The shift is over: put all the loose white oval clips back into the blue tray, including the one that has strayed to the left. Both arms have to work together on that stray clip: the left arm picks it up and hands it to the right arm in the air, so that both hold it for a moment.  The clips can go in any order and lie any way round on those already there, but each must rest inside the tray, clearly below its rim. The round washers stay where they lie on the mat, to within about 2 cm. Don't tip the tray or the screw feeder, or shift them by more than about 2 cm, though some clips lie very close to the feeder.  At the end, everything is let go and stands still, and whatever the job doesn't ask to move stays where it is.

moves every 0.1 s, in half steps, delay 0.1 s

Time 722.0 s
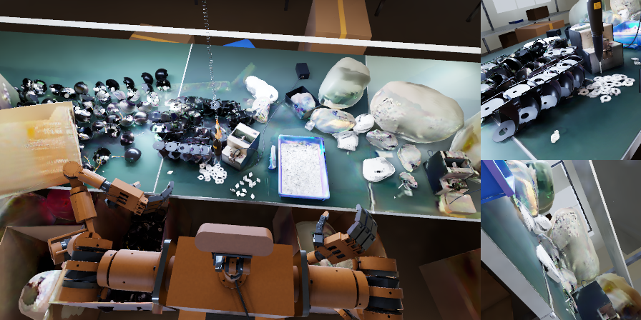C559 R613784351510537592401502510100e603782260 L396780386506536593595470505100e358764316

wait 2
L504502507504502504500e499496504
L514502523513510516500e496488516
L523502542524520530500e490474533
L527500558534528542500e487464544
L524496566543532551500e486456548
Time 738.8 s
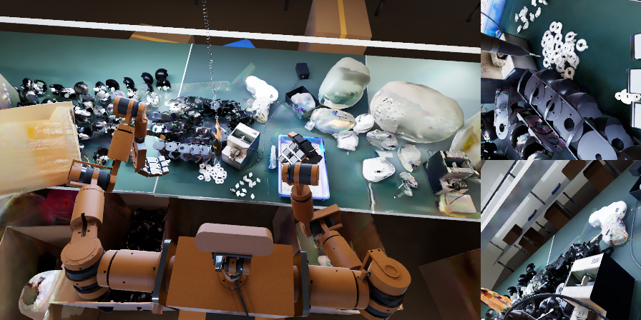C559 R552733413438477575535406501100e572750328 L411772434583526550523565428087e381722360

R435600514475458506500e518520490
R428604504472456511500e520520489
R424604492472456517500e518520487
R422600482473456521500e521522484
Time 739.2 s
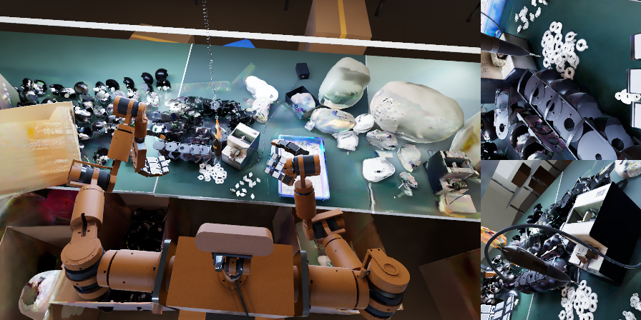C559 R537755414417486555536412531100e575755326 L411772434583526550523565428087e381722360

R421592472473454527500e523522483
R424578463476456533500e523522483
R429562461480462540500e525524480
R436544459482468544500e524524479
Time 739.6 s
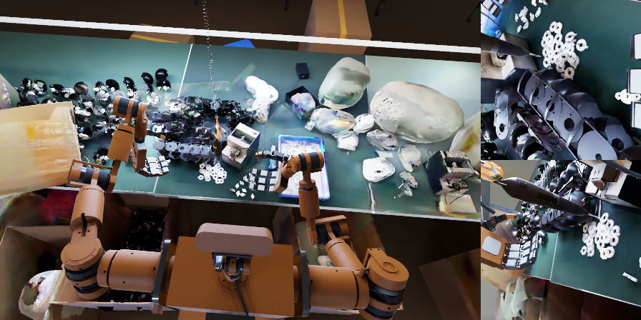C559 R522771408408475531539426556100e579759323 L411772434583526550523565428087e381722360

R446526460485472547500e523522480
R459508468489478548500e523520480
R473496476489484548500e523518480
R486488486492490548500e521516482
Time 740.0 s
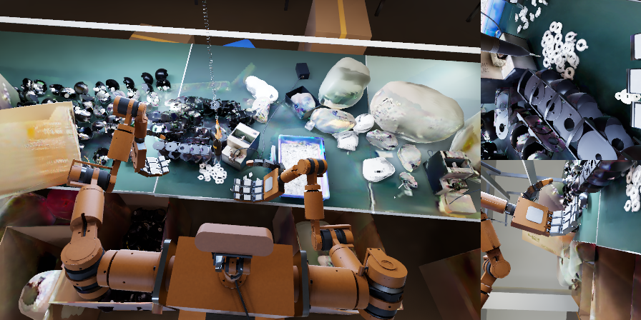C559 R511775400417447517548448571100e584764318 L411772434583526550523565428087e381722360

R499480496496496547500e521516482
R511476503496500544500e520514483
R520476508497504540500e518512484
R524480513499506533500e516512484
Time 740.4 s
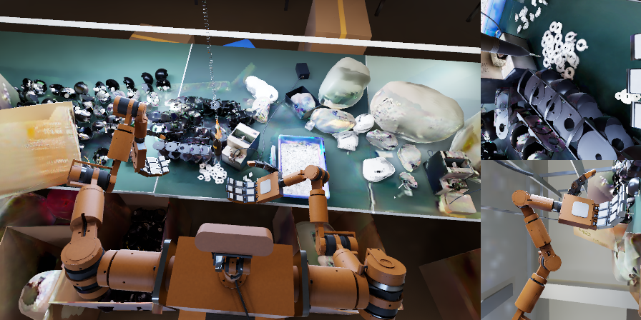C559 R511771399438423517559469575100e589767315 L411772434583526550523565428087e381722360

R527484516499506527500e513508487
R525486514499508524500e510508490
R520488511500506517500e507506490
R511494506500504508500e504502496
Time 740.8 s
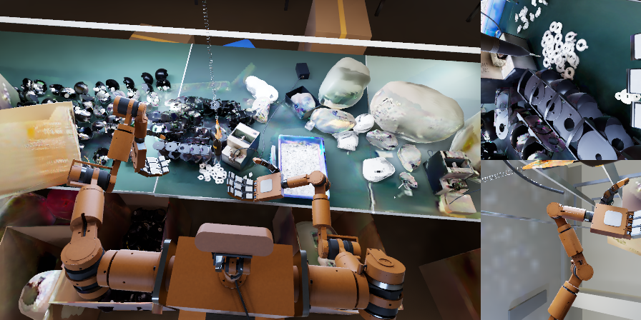C559 R516768402455413520567482572100e591769312 L411772434583526550523565428087e381722360

R506498503e501502499
hold
hold
hold
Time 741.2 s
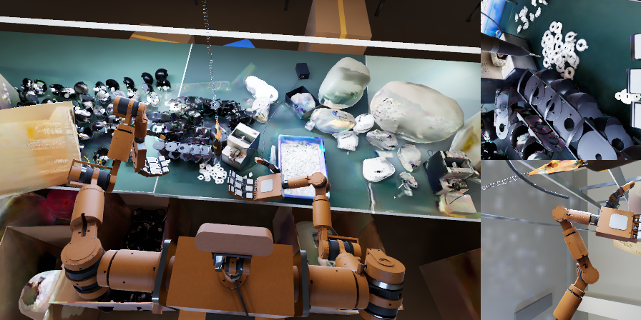C559 R518768403458412521569484571100e592769311 L411772434583526550523565428087e381722360

hold
L501500501e499502499
L507500501501496496500e499504499
L516502501501492493500e497508497
L523504500500488489500e500508497
L528504500500484486500e499512496
L534504497499482482500e499514496
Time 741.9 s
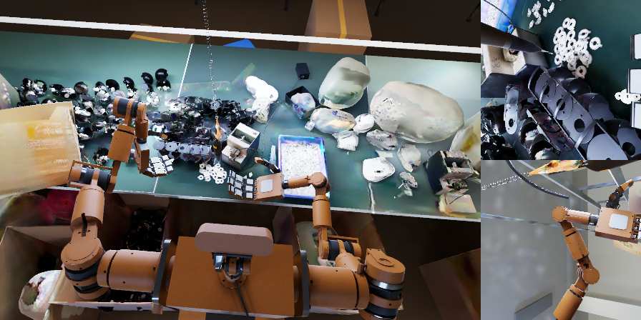C559 R518768403458412521569484571100e592769311 L415772435580520556532564431087e381723360

L535504496497478480500e500516494
L540504494496474479500e500516494
L541502490493472476500e500518494
L541500487489470475500e501518493
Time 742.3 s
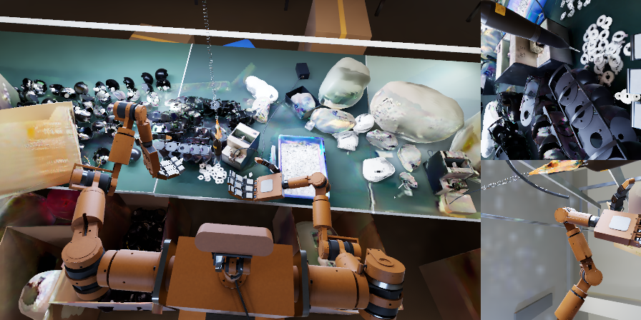C559 R518768403458412521569484571100e592769311 L423772434571510570554556437087e381727359

L538502484486468475500e500520492
L537500480486468475500e499522490
L535500476482468476500e499522490
L534498472477468475500e500520492
